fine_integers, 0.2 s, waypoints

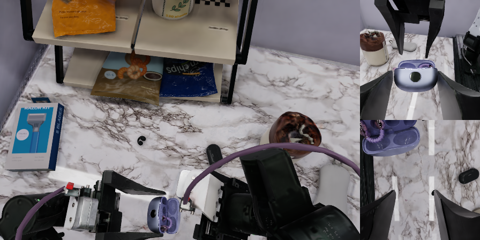R 227 -48 206, 0 66 -75, 100 3 3, 57. L 194 47 232, 21 -96 17, -98 -21 1, 63. Camera 156 -5 777, 38 10 -92, 25 -97 0
22689,-4795,20616,-17722,-18429,-6915,5747,19392,4742,23187,12274,-9730,14466,6279

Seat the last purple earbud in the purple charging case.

25839,-8087,17869,-19098,-16351,-8369,5774,19444,4790,23113,12317,-9751,14478,2208
